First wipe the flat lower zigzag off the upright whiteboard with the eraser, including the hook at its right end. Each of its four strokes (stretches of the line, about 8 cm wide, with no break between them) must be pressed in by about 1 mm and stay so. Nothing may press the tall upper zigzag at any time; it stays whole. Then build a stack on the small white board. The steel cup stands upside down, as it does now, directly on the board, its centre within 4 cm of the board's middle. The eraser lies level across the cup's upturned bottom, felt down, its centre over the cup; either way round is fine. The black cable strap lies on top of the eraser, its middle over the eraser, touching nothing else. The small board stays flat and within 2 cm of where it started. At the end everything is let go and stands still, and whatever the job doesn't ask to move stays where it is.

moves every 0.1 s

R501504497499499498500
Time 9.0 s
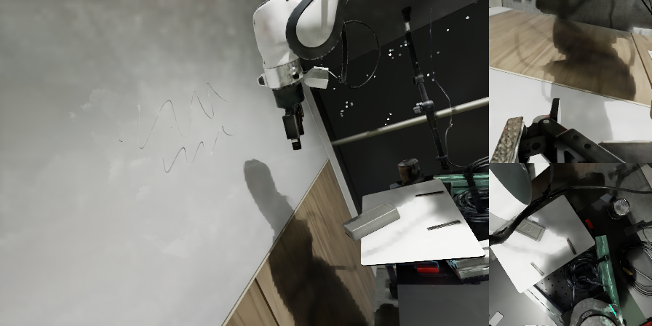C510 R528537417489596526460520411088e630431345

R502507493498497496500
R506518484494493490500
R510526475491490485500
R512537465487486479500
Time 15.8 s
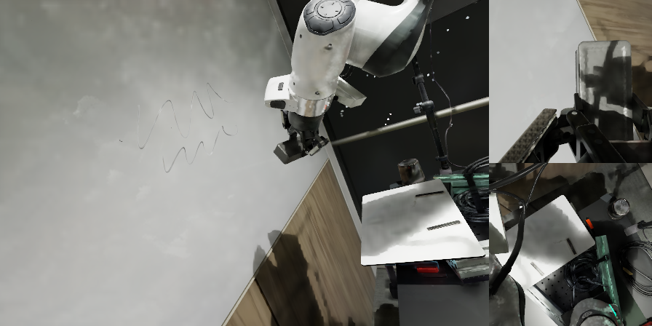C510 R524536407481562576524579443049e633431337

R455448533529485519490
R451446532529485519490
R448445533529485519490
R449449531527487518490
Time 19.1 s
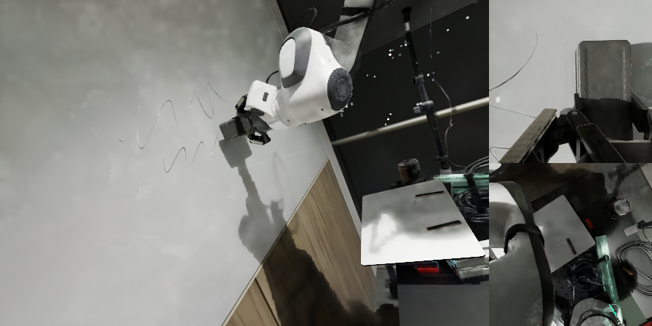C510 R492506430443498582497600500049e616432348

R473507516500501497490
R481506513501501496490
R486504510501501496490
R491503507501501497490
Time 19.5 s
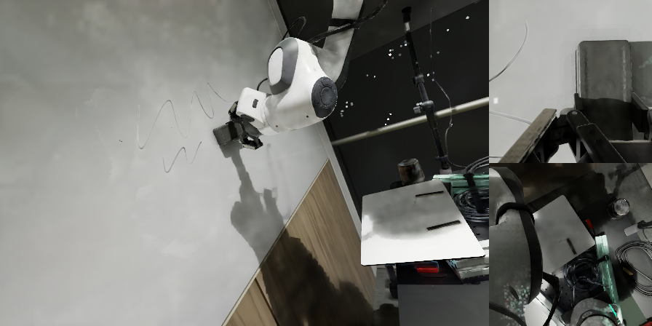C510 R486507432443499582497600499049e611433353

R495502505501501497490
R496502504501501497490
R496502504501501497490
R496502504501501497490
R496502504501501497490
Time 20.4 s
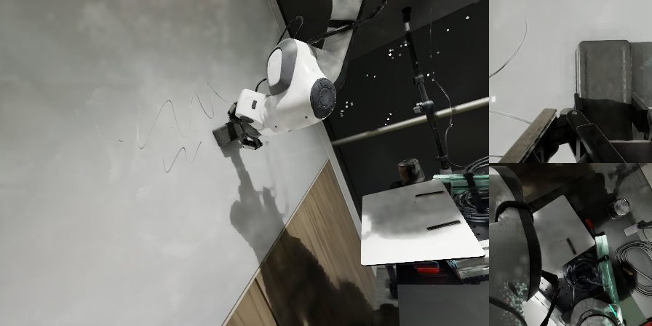C510 R486508433443499582499600501049e611433353

R497502503
R497502503
R497502503
R495502500
R493502497
R487503487
R481503477
R473503464
R466502455
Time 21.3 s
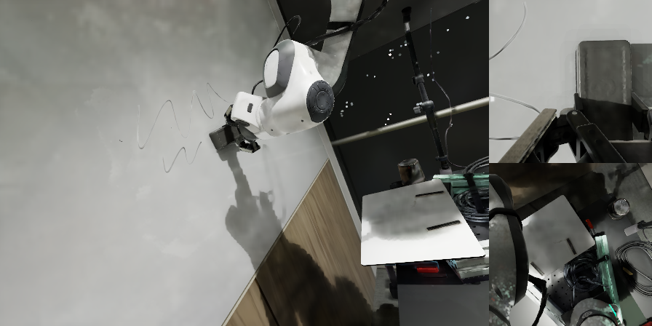C510 R483508427444499583500600501049e609434353

R463501451
R463501451
R464501453
R465501454
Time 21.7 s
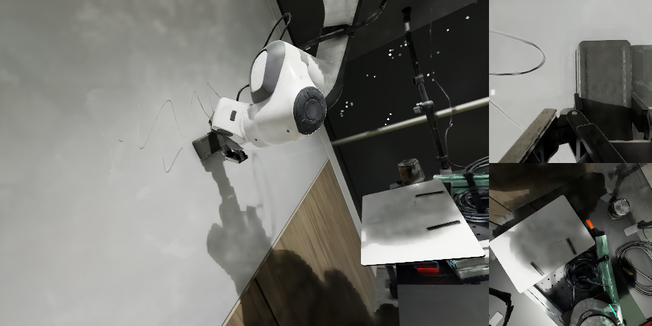C510 R474508414443499582499600501049e604435354

R465501454
R465501454
R465501454
R465502455
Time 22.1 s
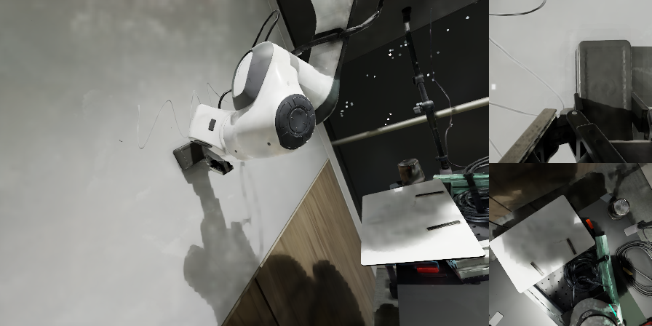C510 R464508398443498582499600501049e597438354

R468502459
R470502463
R476502472
R481502480
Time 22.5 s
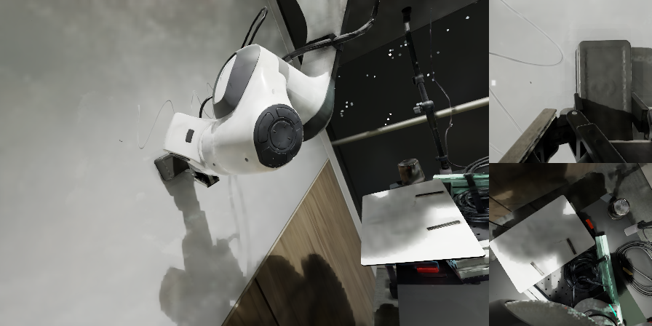C510 R456508388443498582499600501049e591441354

R487501489
R491500494
R493499497
R494499498
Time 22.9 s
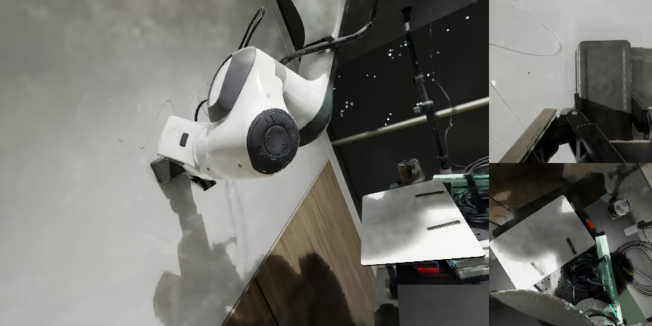C510 R455509386444498583499600501049e589442354

R494499497
R494499497
R494499497
R494499497
R494499497
R494499497
R494499497
R494499497
R494499497
R498500495
R502501492
R515505485498501499490
R528509479496502499490
R545520476490507497490
R559526476484512495490
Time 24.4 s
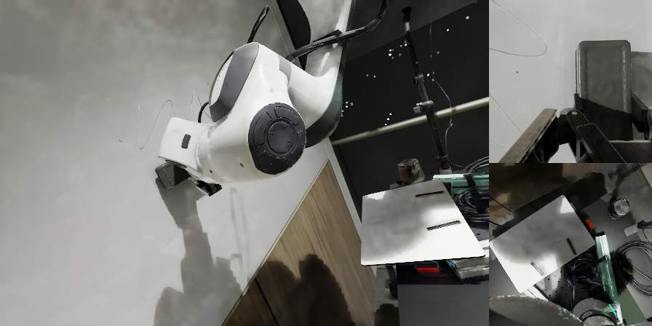C510 R460514382447506585502600494049e590441353

R569531480478517494490
R573532483474520493490
R573535486471521493490
R571538487469521492490
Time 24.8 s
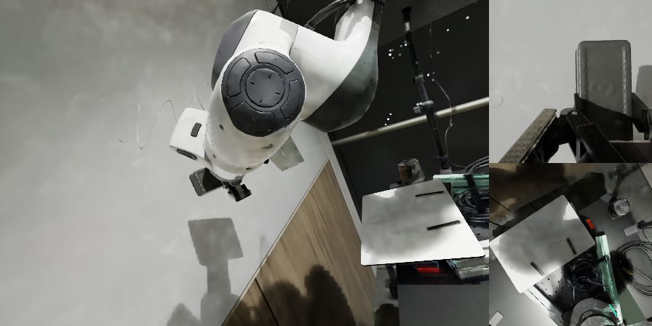C510 R478527376468535588505593465049e595438350

R570539488469521492490
R570540489469522491490
R570540490468522491490
R569540489468522492490
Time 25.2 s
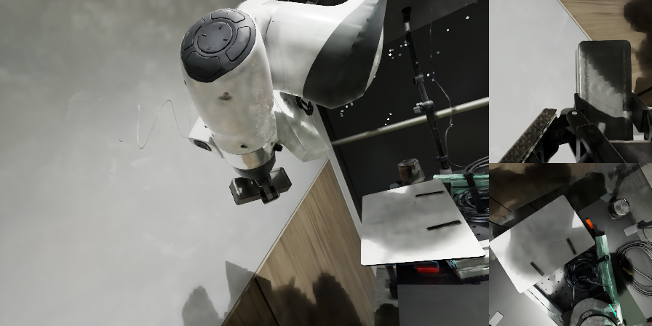C510 R494539373491562578502578438049e599436349

R569540489468522492490
R569539490469522492490
R569539490469522493490
R568539490469522493490
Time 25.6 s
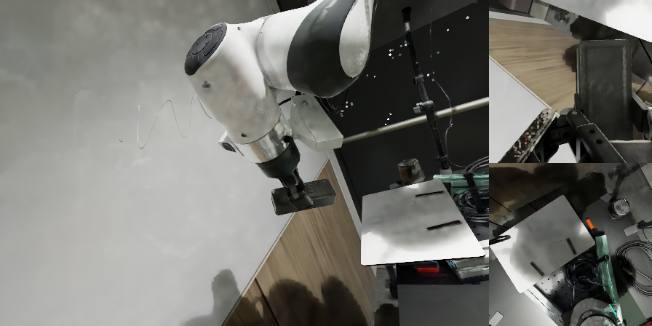C510 R512553369515585551491552415049e604435349

R568540490469523493490
R568540490469523493490
R565540489470523494490
R563540489472522494490
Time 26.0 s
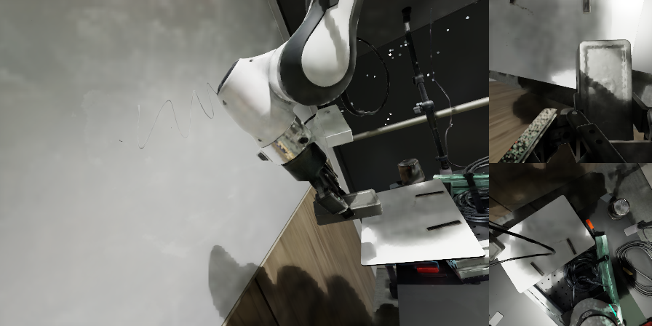C510 R532568365534594509470520407049e605434352

R554539490476519495490
R546540490480517496490
R532541491486512498490
R523541492491509499490
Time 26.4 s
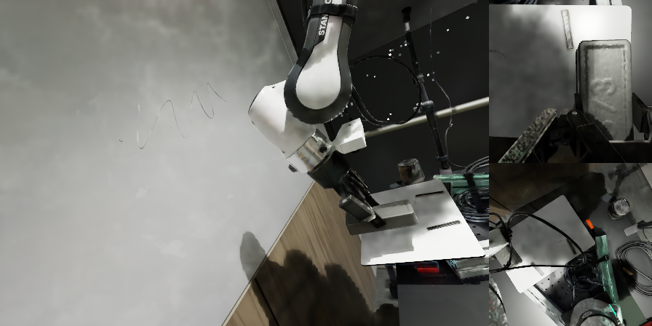C510 R543580364538591485457503410049e603436357

R515537493495505500490
R510532494497504500490
R508524496499503500490
R507518499
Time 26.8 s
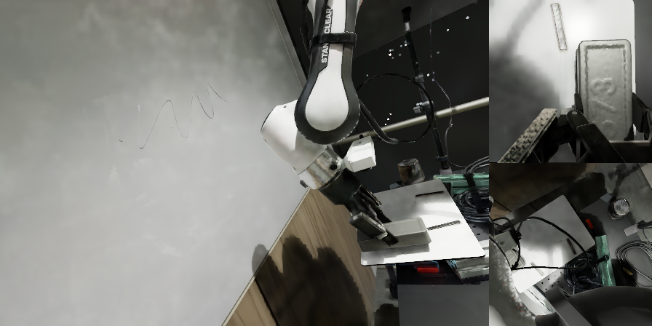C510 R545589362538590480455499411049e597439363

R507511501
R506507502
R506503503
R506501503
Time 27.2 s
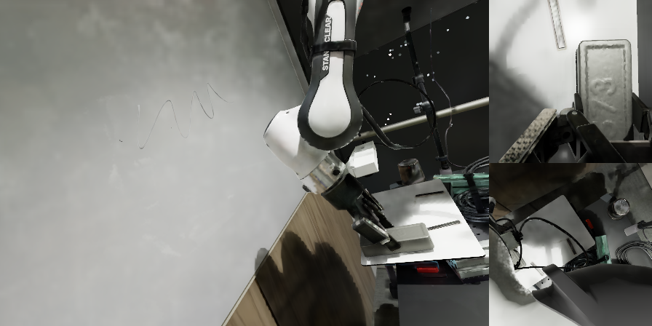C510 R545592361537590479455498411049e596440364

R506500503
R506500503
R506500503
R506500502
R505499500
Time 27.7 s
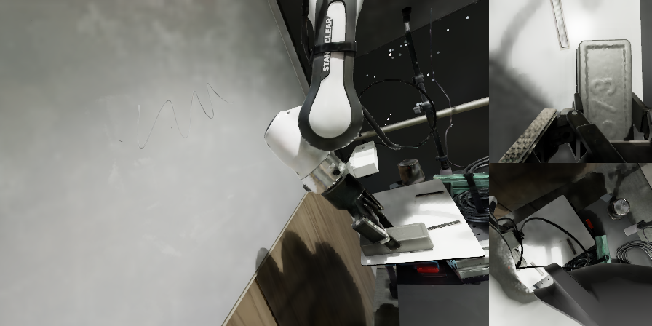C510 R545592362537590479454499411049e596440365

R505499499
R503499499501500500528
R502499501501500500528
R501499501501500500528
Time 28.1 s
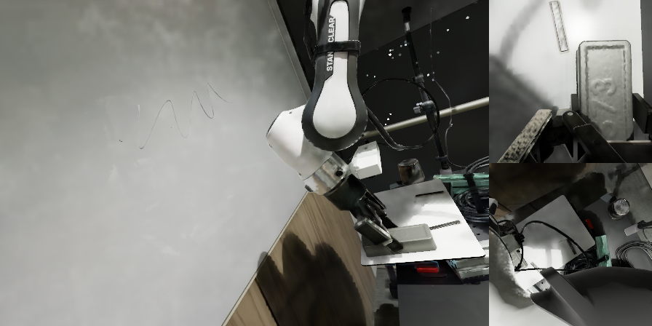C510 R546593362538590480453500412055e596440364

R501499501500500500521
R501499501500500501512
hold
hold
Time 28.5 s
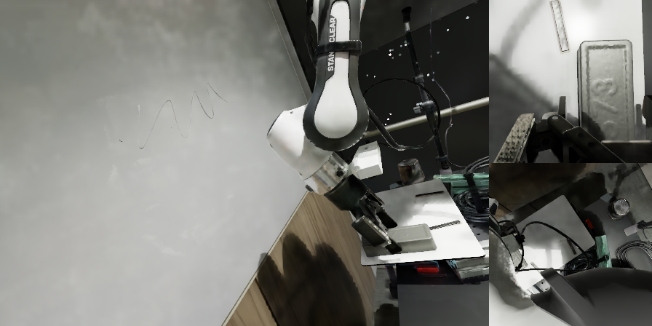C510 R546593362537591481453500412077e596440364

R500498501
hold
hold
hold
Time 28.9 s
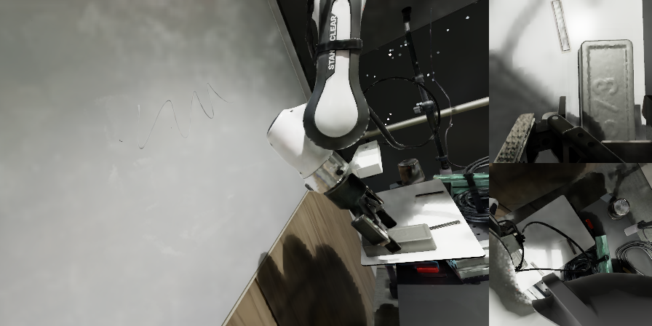C510 R546592362537591481453501412077e596439364

hold
hold
R500494499499500500512
R500489500499500500512
R501474502499500500510
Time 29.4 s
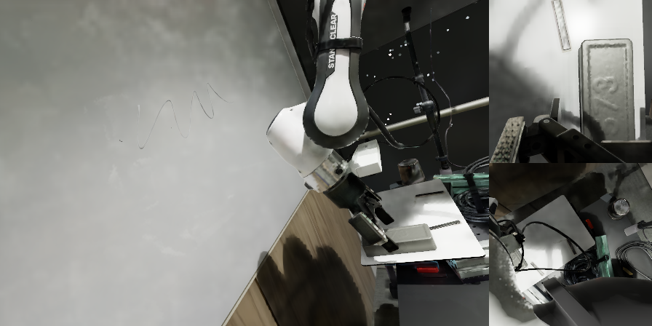C510 R546591363536591481453501412088e598439363

R503461503
R512458515
R521460525
R535473541
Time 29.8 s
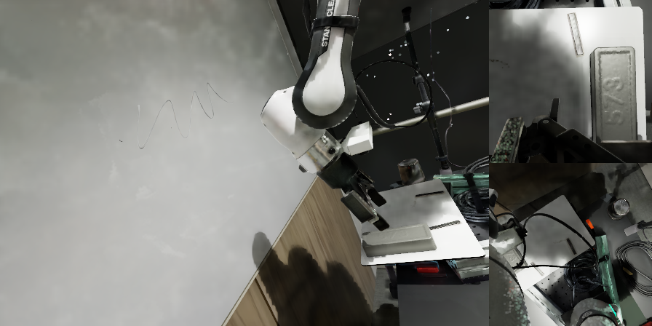C510 R548581368536591482453501412089e605435358

R545486552
R552495559498500498500
R555500562498499497500
R554502563498498497500
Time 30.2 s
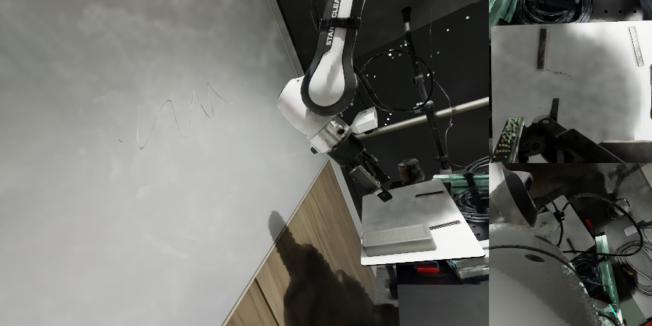C510 R563579386536591480452500412089e612433357

R552502563498498498500
R551502564
R550503565
R549504565
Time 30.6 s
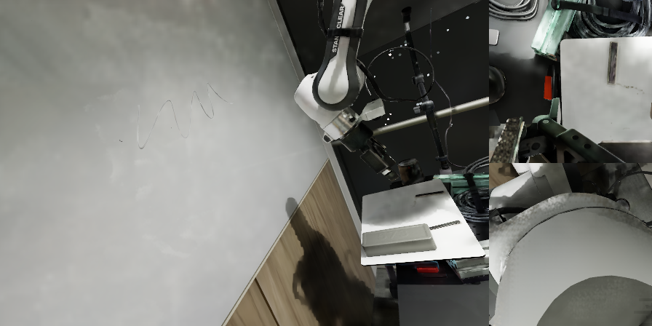C510 R578580403537590479452500412089e614433361

R547505566
R545506568
R544508570
R540509567
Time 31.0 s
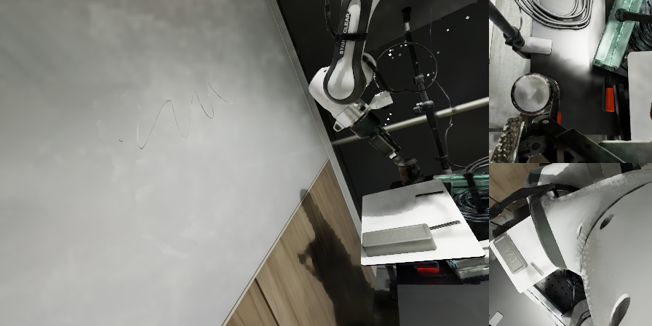C510 R595579424537591480452500412089e617434367

R536510562498498498500
R525510548498498498500
R517510537498498498500
R508509524499498498500
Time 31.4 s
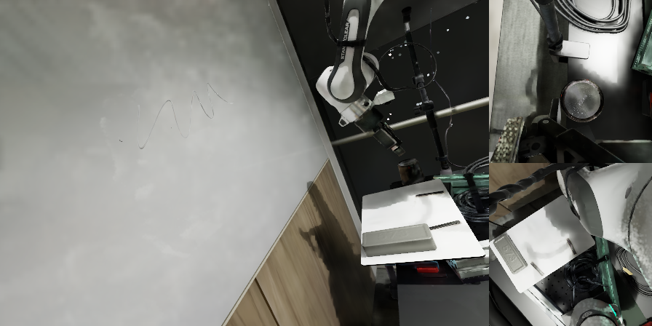C510 R604580436537591479452500413089e617436373

R503508516499498498500
R501507512499498498500
R501506510
R501505510
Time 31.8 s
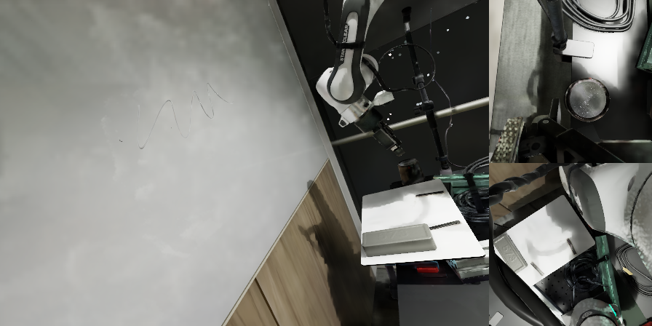C510 R604581437537591480452500412089e617436375

R501505509
R501505508
R501504505
R501502503
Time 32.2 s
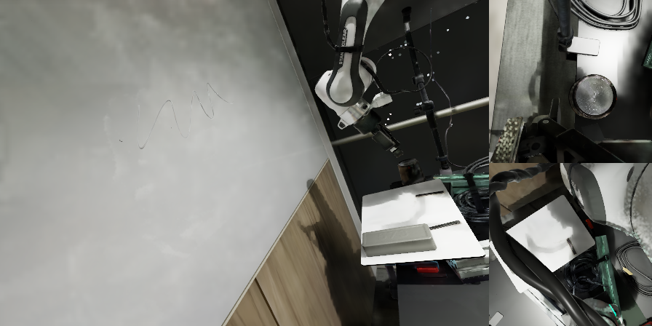C510 R604582439538590480453500412089e616437377

hold
R501498499
R501497498
R500497498
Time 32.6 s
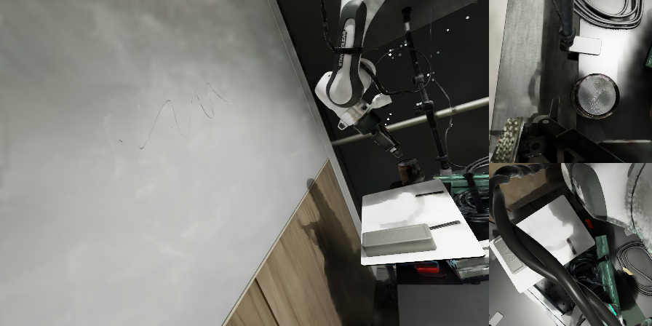C510 R604583440539590479453500412089e616438378

R500497498
R500498498
R500498498
R499498498
R499498498
R499498498
R500498499
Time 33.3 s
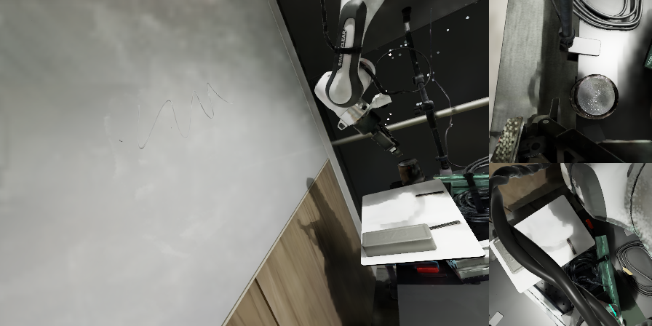C510 R604582440539590479453500412089e616438378

hold
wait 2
R501501498
R501501498
R504510497
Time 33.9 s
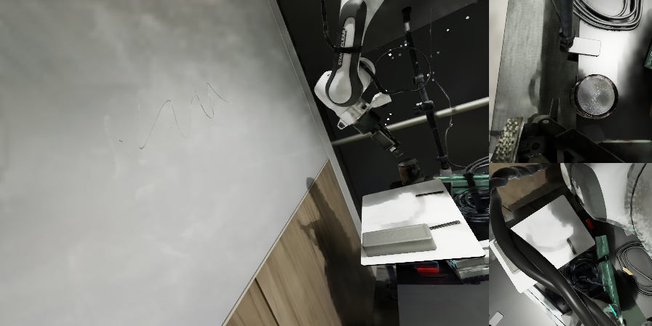C510 R604582439539590479453500412089e616438377

R507518497
R507530499
R506541501
R503546503
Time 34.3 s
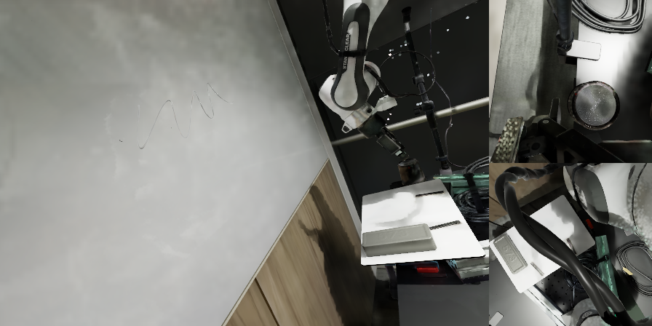C510 R606587438539590479454499411089e615439380

R501546504
R500537505
R500529507
R499519509502502500500
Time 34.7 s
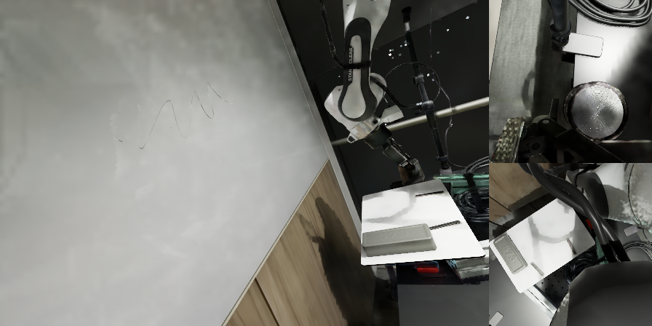C510 R607596436539589478455497411089e613442386

R499512510503502500500
R499509511503502499500
R499508511503502499500
R499508510503502499500
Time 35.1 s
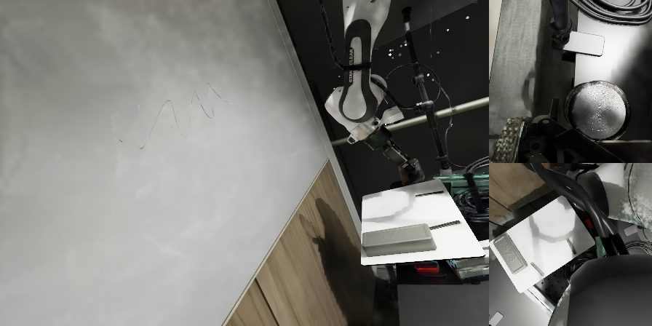C510 R607597437539590478455498411089e613443387

R499508510503502500500
R499508508
R499506505
R498504502
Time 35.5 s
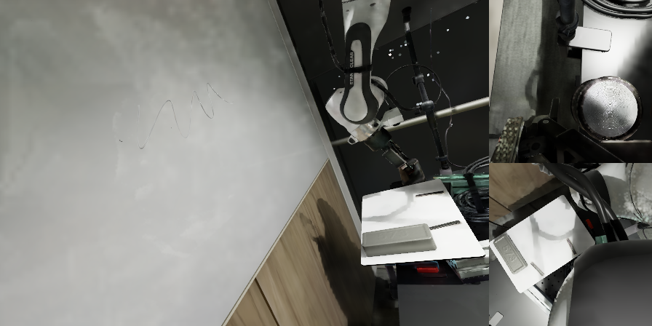C510 R607599439538590479453500412089e612444388

R498501501
hold
hold
R501498499
